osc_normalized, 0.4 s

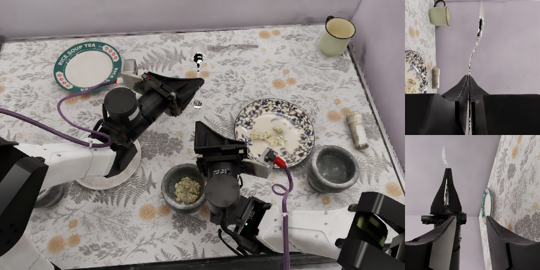R 310 -8 162, 100 3 -6, -5 -14 -99, 40. L 416 12 198, 80 -60 1, -1 0 100, 2. Camera -11 -11 746, 47 1 -88, 2 -100 0

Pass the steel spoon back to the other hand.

[0.001, 0.002, 0.019, 0.015, -0.013, 0.004, 0.13, 0.000, 0.000, 0.000, 0.000, 0.000, 0.000, 1.00]
